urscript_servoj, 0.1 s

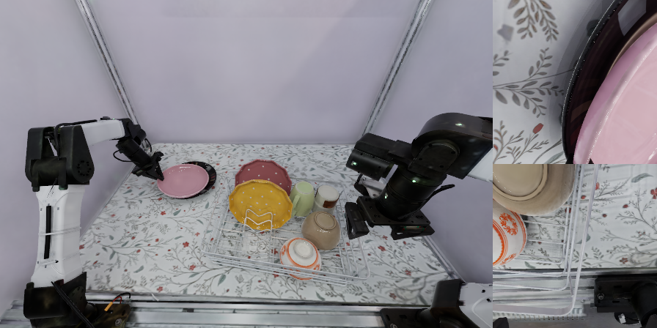R joints 46 74 72 -89 -1 46, 131 -262 190, -1 -1 -100, -1 -100 1, 94. L joints 5 137 115 -73 25 2, 450 371 50, -3 -42 -91, 8 -90 42, 4. Camera -93 8 579, 77 2 -64, 2 -100 -1
servoj([0.7992, 1.2921, 1.2537, -1.5472, -0.0103, 0.8018]) # right
rq_move(0) # right
servoj([0.0877, 2.3968, 2.0139, -1.2688, 0.4334, 0.0266]) # left
rq_move(244) # left

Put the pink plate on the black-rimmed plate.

servoj([0.0822, 2.3985, 2.0204, -1.2388, 0.5489, 0.0179]) # left
rq_move(255) # left
